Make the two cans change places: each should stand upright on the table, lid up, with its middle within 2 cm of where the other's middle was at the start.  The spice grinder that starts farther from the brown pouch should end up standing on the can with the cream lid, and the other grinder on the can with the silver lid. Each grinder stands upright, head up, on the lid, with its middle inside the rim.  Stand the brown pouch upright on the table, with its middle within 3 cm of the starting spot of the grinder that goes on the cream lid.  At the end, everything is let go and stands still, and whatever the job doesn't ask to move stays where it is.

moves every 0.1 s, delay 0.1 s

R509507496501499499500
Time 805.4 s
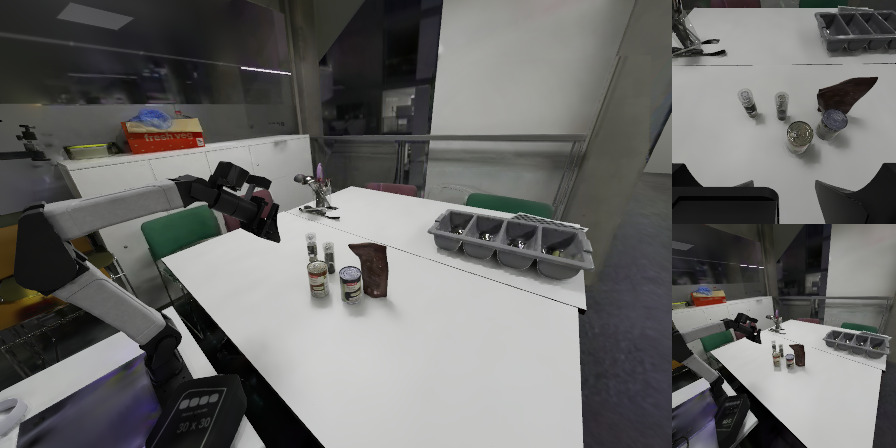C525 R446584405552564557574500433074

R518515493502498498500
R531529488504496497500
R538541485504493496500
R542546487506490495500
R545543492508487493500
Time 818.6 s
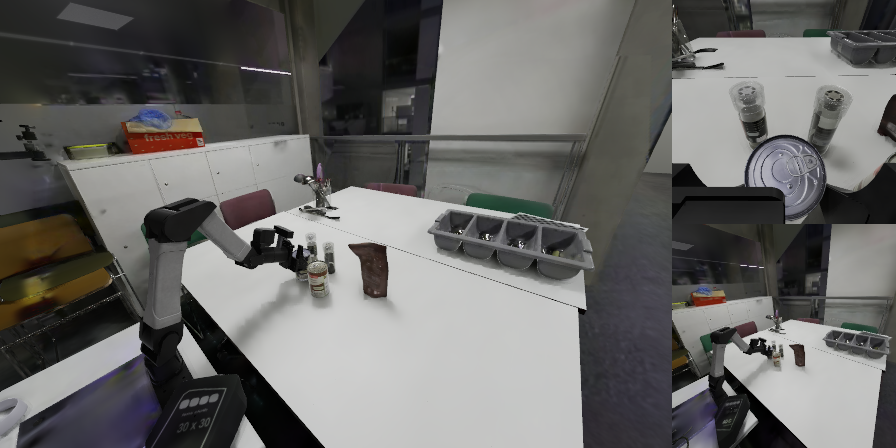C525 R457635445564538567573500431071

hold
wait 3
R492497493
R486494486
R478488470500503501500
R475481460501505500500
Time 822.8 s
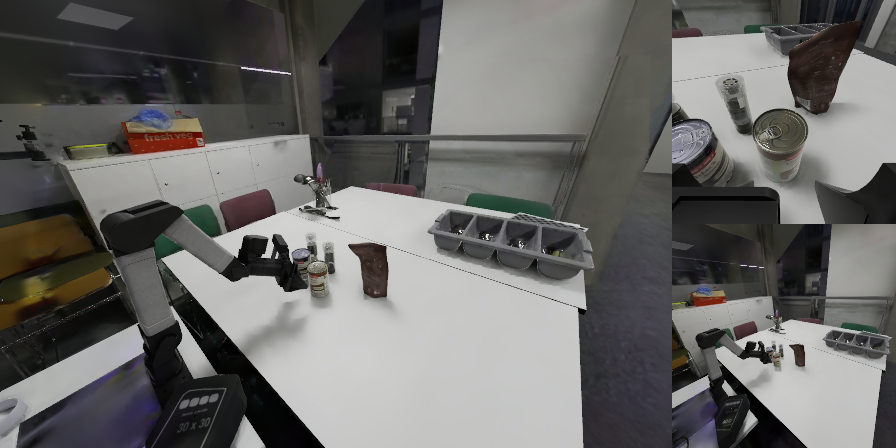C525 R464632412582541541545499411074

R526499519503498498500
R525498519503497498500
R523499518502497498500
R518499515501497498500
R516498511501498497500
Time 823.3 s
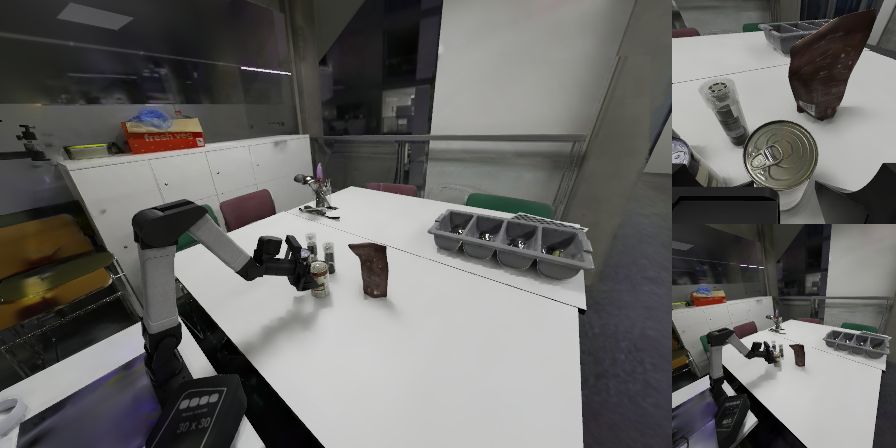C525 R473635417581541542545500411074

R513497508
R511496506
R508495505
R506494504
R505494503
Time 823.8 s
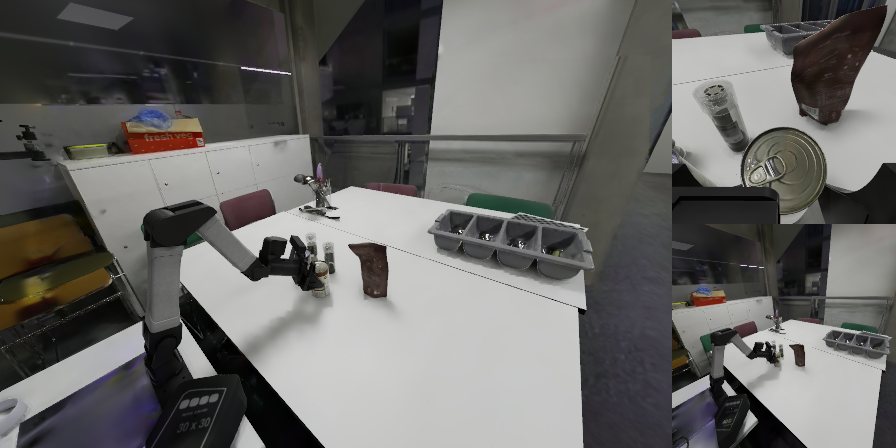C525 R475636419581540542546501411074

R505494503
R505494503
R505495503
R503496502
R501498501
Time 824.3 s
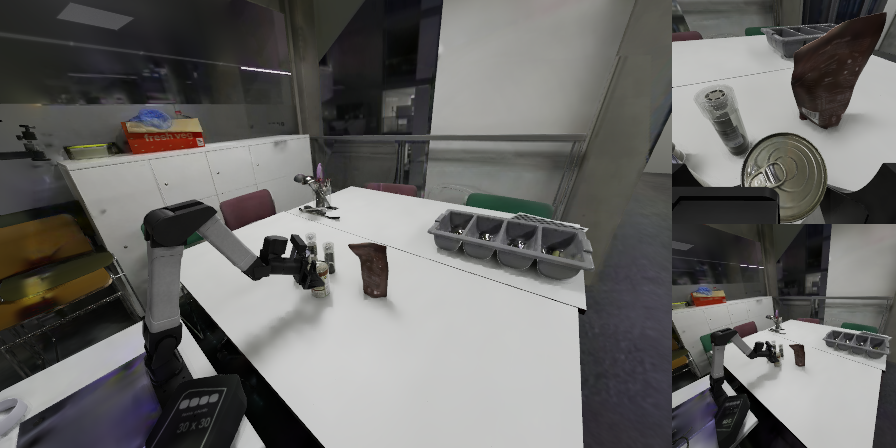C525 R477635420582539543547500411074

hold
hold
hold
R499501500500500501460
R499501500500500501460
R499501500500500501460
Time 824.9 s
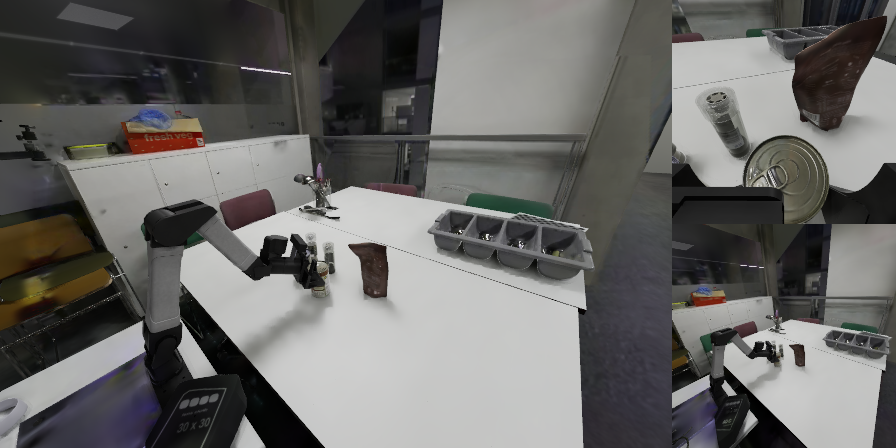C525 R477635420582538543547500412071

R500501500500501501460
R500501500500500501460
R500489500
R500477500
R509461495
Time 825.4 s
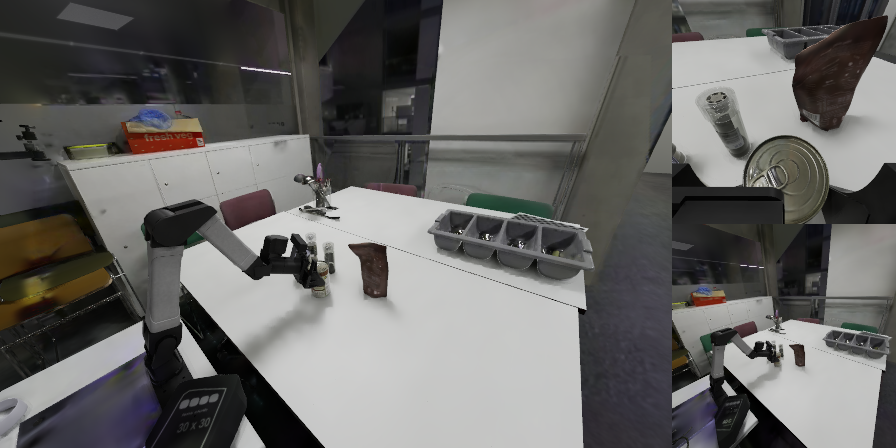C525 R477635420581539543547500412071

R519446491
R534448489503499497490
R546452490506497493490
R549459493507495491490
R535466501506495491490
